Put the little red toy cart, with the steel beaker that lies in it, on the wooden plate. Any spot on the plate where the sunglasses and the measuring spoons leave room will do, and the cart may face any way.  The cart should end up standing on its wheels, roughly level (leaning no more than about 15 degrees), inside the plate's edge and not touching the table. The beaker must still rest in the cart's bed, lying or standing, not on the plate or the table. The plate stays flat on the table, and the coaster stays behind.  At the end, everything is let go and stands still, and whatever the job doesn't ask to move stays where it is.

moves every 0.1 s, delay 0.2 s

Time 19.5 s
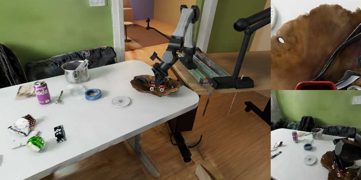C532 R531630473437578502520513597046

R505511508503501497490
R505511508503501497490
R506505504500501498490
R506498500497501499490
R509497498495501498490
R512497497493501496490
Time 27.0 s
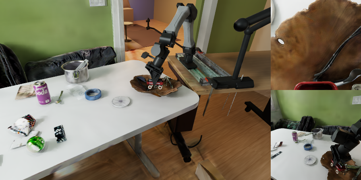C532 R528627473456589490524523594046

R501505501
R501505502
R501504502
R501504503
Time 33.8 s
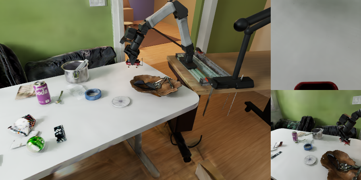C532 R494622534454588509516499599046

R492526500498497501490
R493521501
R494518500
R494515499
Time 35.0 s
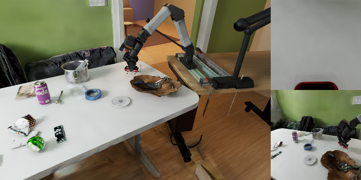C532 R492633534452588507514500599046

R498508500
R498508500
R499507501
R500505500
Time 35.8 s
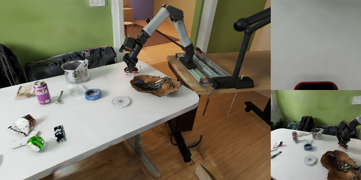C532 R491635534452588505513501599046

R501502500
R502502500
R502502500
R502502500
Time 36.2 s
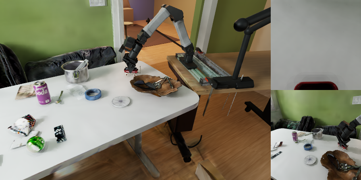C532 R491635534452588505512501599046

R502502500
R502501500
R502501500
R502501500
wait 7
R501501500501500499529
R501501500501501499529
R501501500500500500527
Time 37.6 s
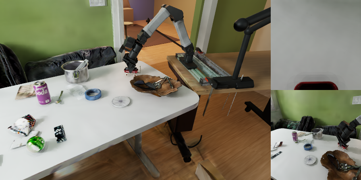C532 R491635534452588505512501599047

R499498500500500501508
R497495499
R494492498
R494492498
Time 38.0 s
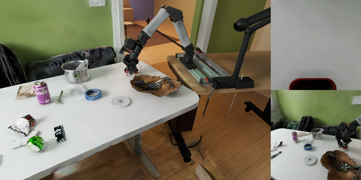C532 R493638534455589506513500599074

R494493498
R494487499
R494481499
R495470499
R495460498
R494449498499500503500
R495444499
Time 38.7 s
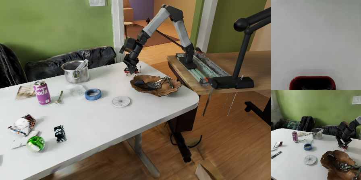C532 R493634534455589506513500599074

R501445497500500501460
R508447495500499499460
R522455484500497497465
R533460472501494496487
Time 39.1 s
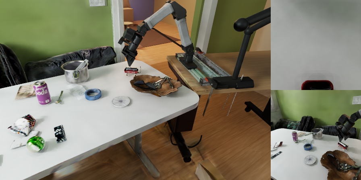C532 R491618534451587505513502599039

R539473465501492495507
R539483465501492495500
R534490470501494496500
R534494473501495497500
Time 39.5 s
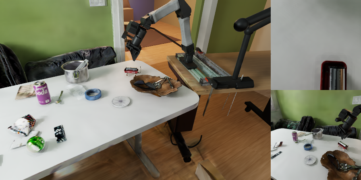C532 R500609522454589500503502600025

R535497474501495497500
R536498474502495497500
R535498472502495497500
R534498473502495497500
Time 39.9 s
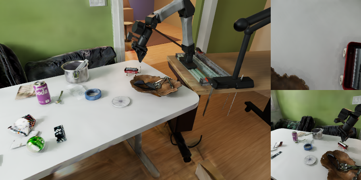C532 R508608513456590496496502600025

R533498474502495497500
R533498476502496497500
R530497478502496498500
R526496482502497499500
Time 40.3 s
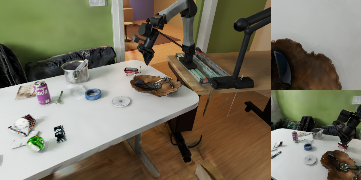C532 R520608500460591493486502599025

R520496486502498499500
R512495493
R508495495501500501500
R506494494
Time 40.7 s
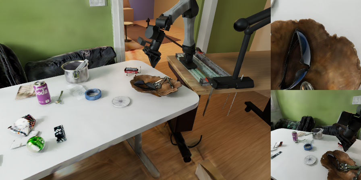C532 R528609493463593492481501598025

R506494492501500501500
R507494492501499501500
R505494493
R503495494501499501500
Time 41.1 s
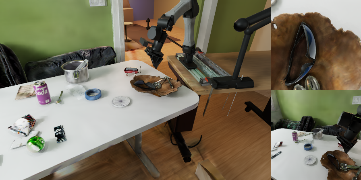C532 R531609491464593492480501598025

R503495494
R503495493
R501497495
R499498498
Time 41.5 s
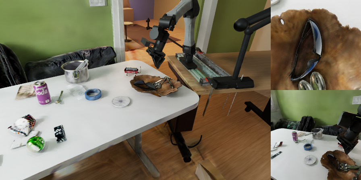C532 R532608489464593491478501598025

R498498500
R497498500
R497498500
R497498500
R497499500
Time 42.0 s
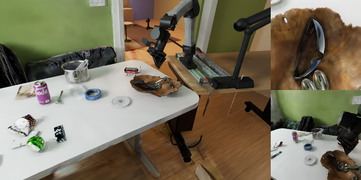C532 R533607488464593491478501598025

hold
R500503501
R501502500
hold
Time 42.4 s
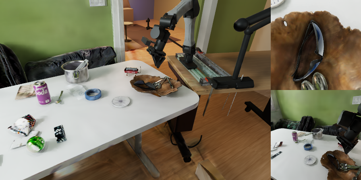C532 R532607488463592492479500598025

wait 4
R493504498503499503495
R487507495507498507495
R478512492511497512500
R473514491514496515500
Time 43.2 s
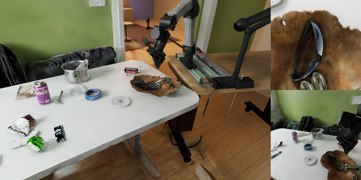C532 R531608488462592495479497598017

R466514490515496519500
R461514490516497522500
R458514490515498524500
R457514490514498525500
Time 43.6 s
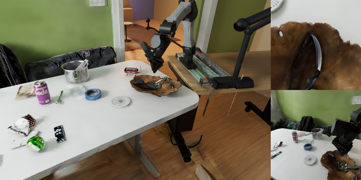C532 R525615485450586507477479595020

R460514494511499522500
R464513497507500519500
R473507499504500513500
R479507501502499509500
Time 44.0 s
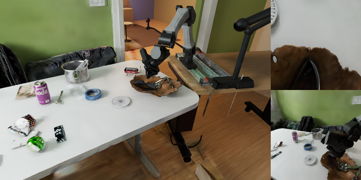C532 R515622483434574517480462590020

R485511505502499506500
R488515508502499504500
R492515510
R494515511
